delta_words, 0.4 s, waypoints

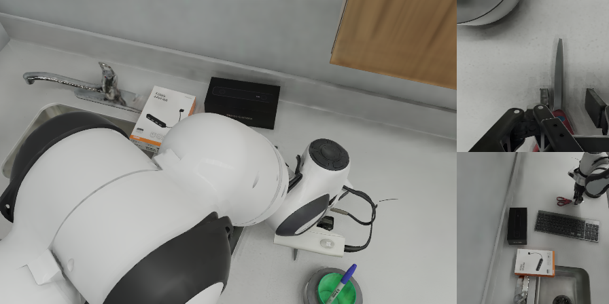R 159 887 341, -2 100 -1, -98 -2 20, 40. Camera 911, 0 84 54, 100 0 0

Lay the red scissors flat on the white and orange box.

R right 6 down 13 away 6 ccw 1 tipright 1 open 1
